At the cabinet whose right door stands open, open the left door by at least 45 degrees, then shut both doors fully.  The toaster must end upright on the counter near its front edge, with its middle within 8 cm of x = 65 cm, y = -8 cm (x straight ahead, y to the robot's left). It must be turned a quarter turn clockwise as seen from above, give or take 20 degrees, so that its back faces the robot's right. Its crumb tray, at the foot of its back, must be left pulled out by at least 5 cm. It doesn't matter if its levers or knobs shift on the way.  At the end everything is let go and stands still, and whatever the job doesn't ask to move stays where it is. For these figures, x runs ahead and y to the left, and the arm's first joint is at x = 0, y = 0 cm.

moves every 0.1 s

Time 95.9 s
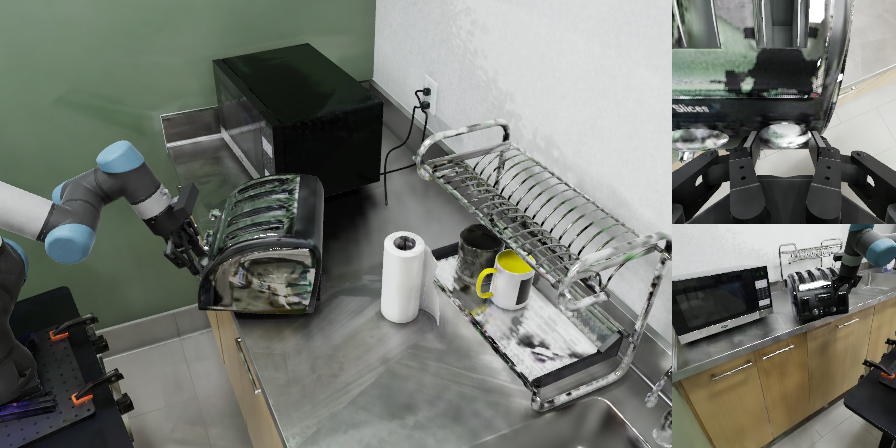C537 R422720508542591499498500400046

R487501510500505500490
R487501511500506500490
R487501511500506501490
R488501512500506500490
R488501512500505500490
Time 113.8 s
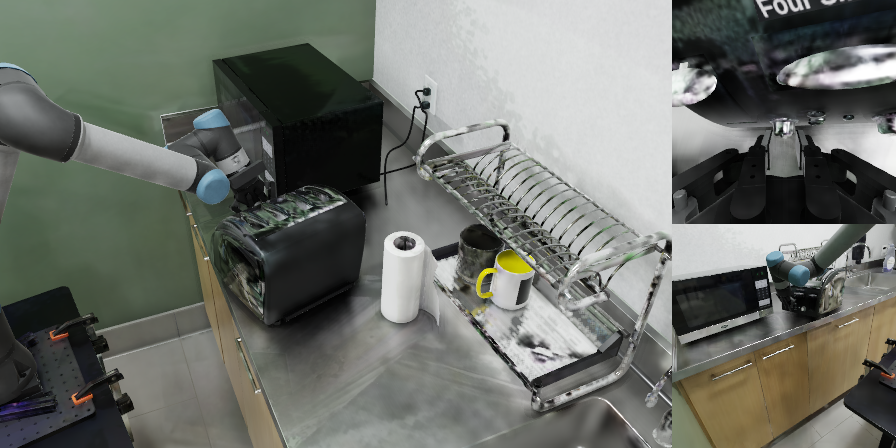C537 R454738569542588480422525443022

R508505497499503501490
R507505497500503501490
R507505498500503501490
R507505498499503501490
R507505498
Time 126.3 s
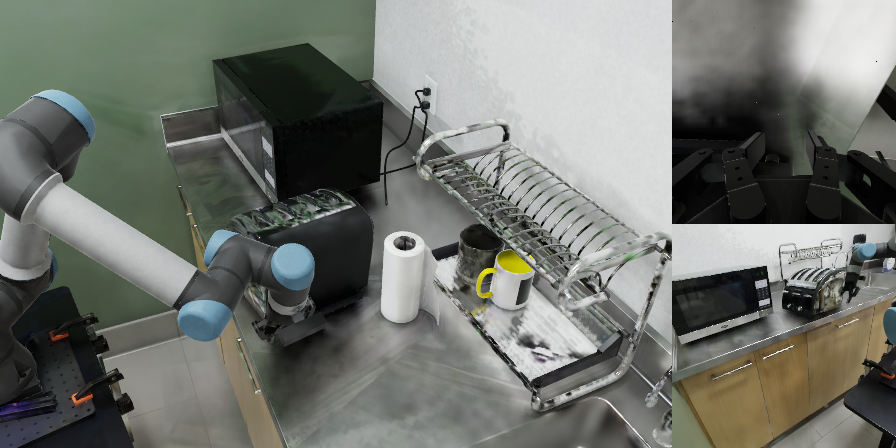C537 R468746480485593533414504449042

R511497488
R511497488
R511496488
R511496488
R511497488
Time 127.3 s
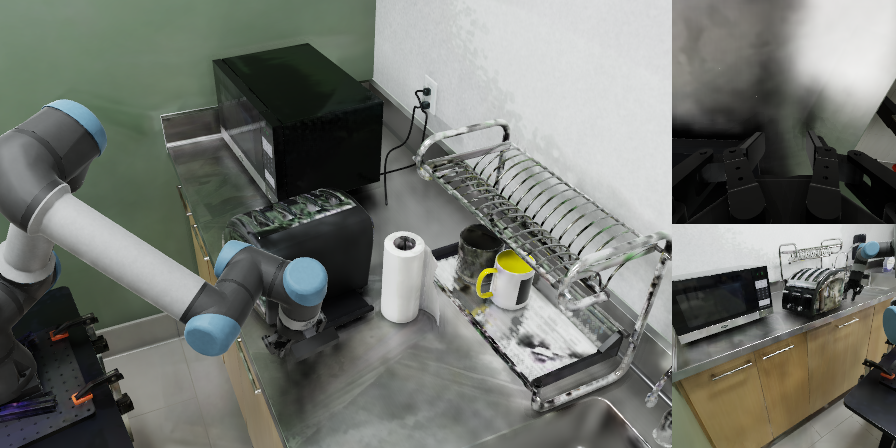C537 R473745470485593533414505449042

R504497494
R501497493
R498496493
R497493493
R497489494
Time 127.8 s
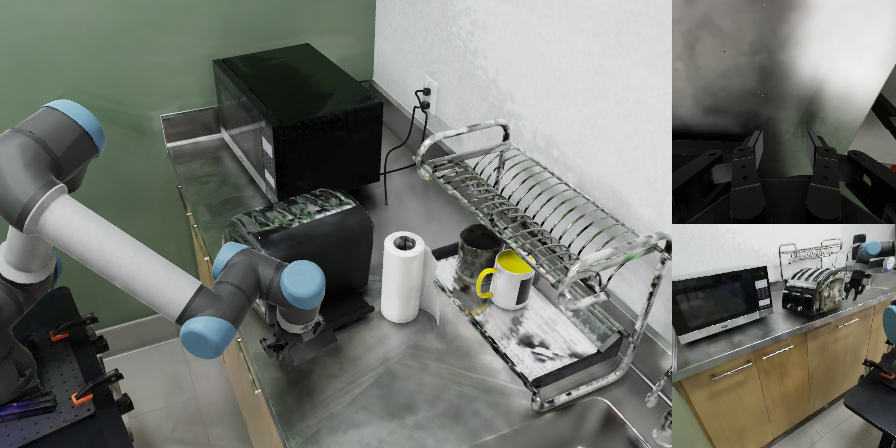C537 R472745468486593533414505449042

R498485495
R499482496
R500480496
R500480496
R501486496
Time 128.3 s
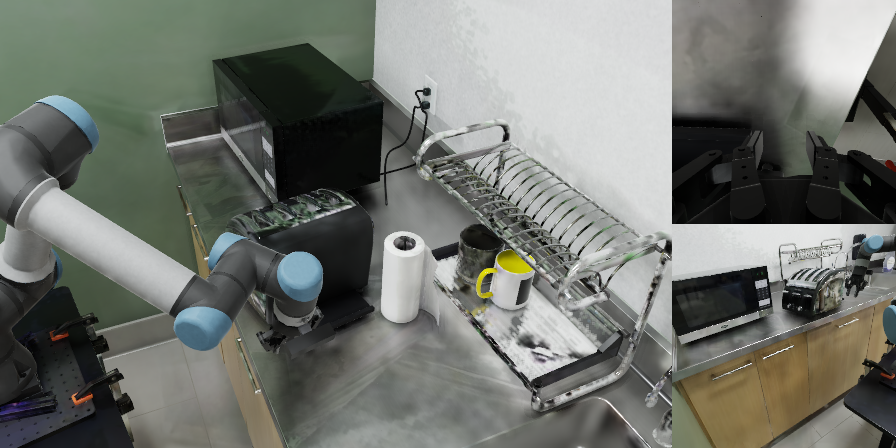C537 R471739467485593533414505449042

R501491497
R502495498
R502495498
R502495498
R501496498
R501497499
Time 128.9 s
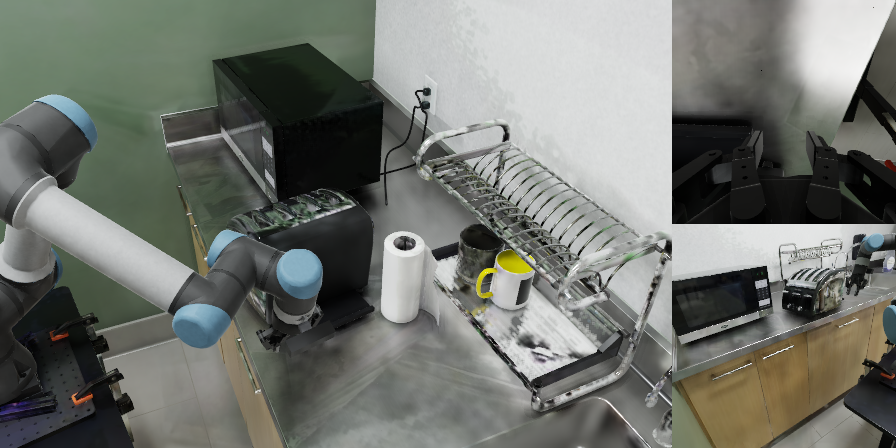C537 R472737467486593533414505449042

R501498499
hold
hold
hold
R497495499500500500540
R495490498500500500540
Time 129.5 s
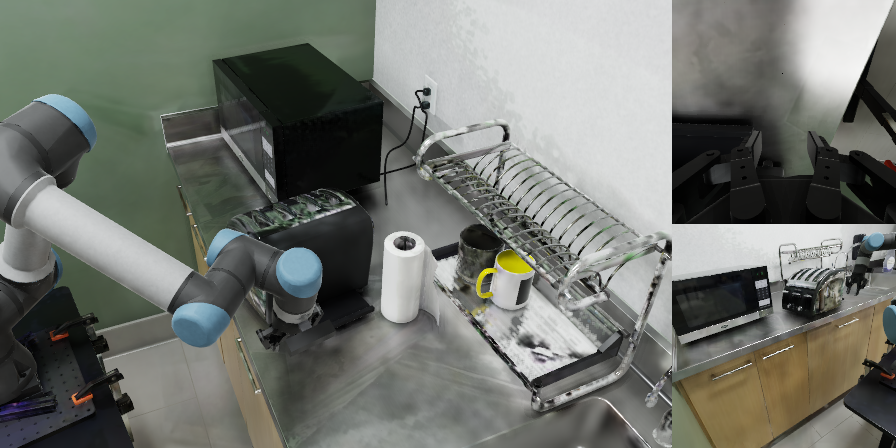C537 R471736466486593533414505449051

R493486497500500500540
R492486497500500501528
R492486497500500501516
R492487497
R493487497
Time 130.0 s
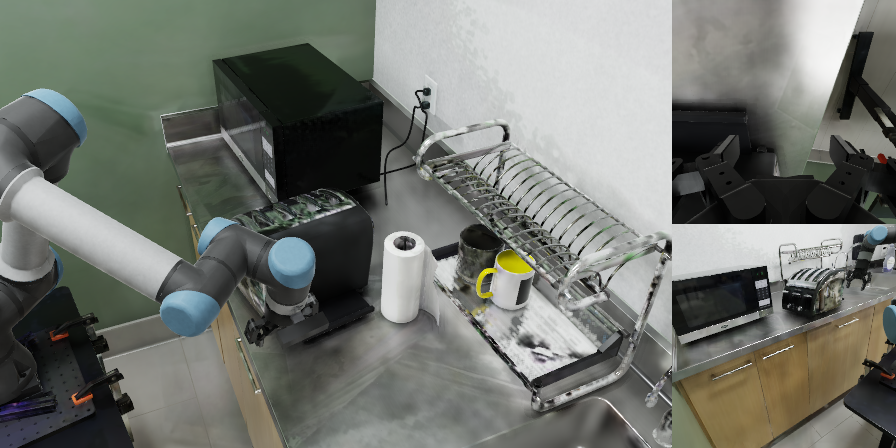C537 R468730465486593533414505449085

R492487497
R492487497
R492487497
R495492498
R497497499
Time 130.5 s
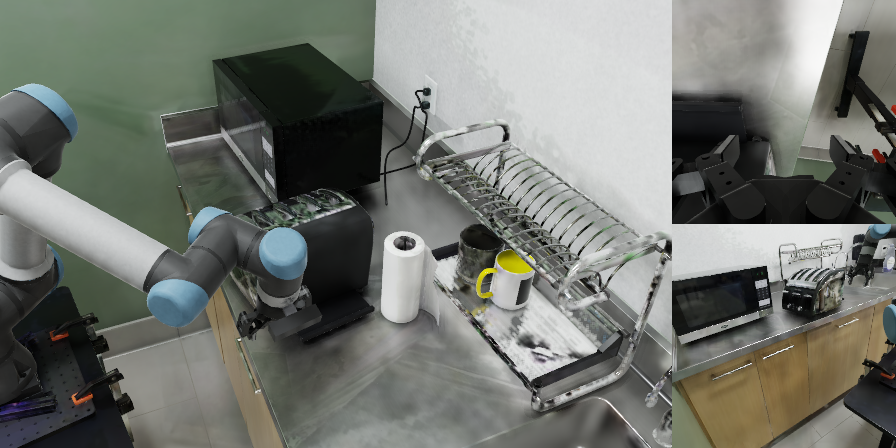C537 R466724464486593533414505449085

hold
hold
hold
hold
hold
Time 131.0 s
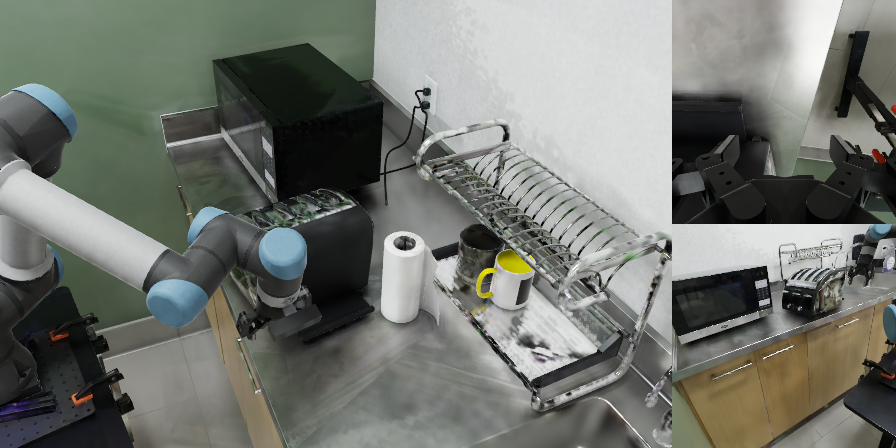C537 R465724464486593533414505449085

hold
hold
hold
hold
hold
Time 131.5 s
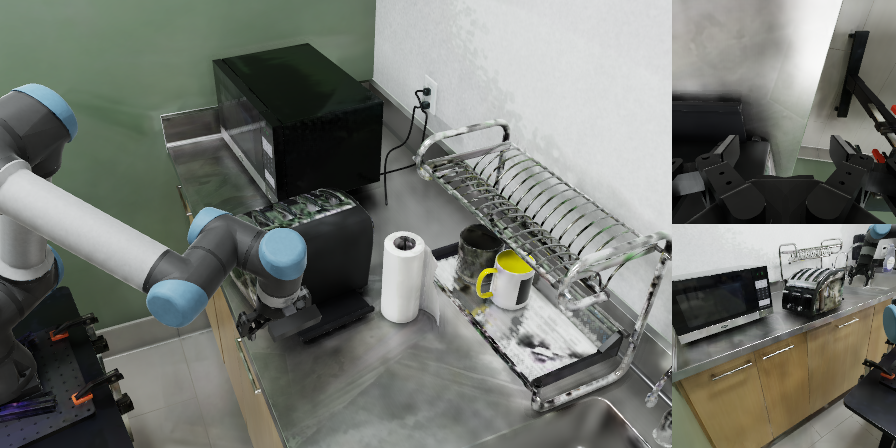C537 R465724464485593533414505449085

hold
hold
hold
hold
hold
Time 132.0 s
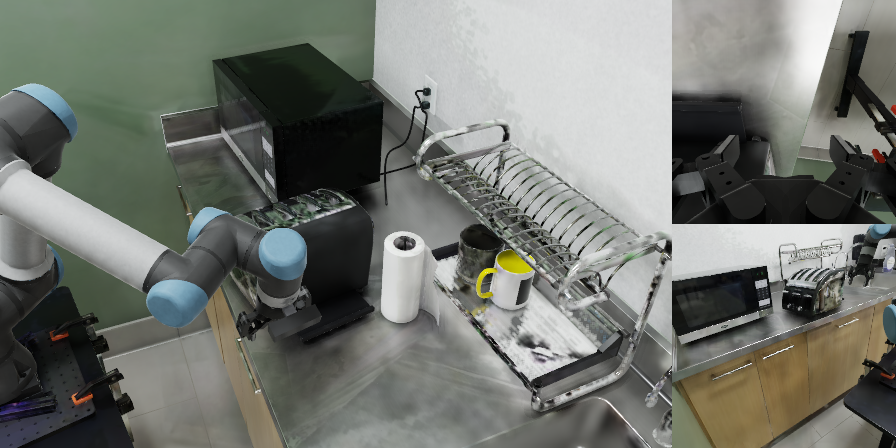C537 R465725464485593533414505449085

done
